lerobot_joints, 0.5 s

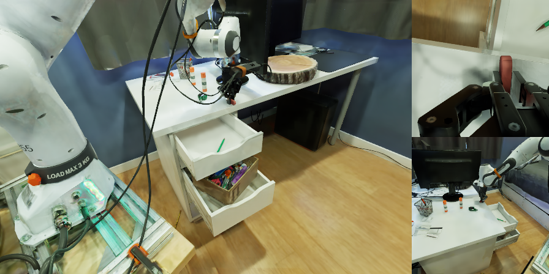R joints -18 49 23 -93 -27 137 -59, 680 30 15, 0 0 -100, -98 20 0, 19. Camera -26 -501 438, 57 58 -58, 67 -74 -9
{"j1.pos": -17.5, "j2.pos": 49.2, "j3.pos": 23.1, "j4.pos": -92.9, "j5.pos": -26.7, "j6.pos": 137.1, "j7.pos": -59.0, "grip.pos": 22}

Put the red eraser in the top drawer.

{"j1.pos": -17.3, "j2.pos": 49.3, "j3.pos": 23.1, "j4.pos": -92.5, "j5.pos": -26.9, "j6.pos": 136.7, "j7.pos": -58.7, "grip.pos": 0}
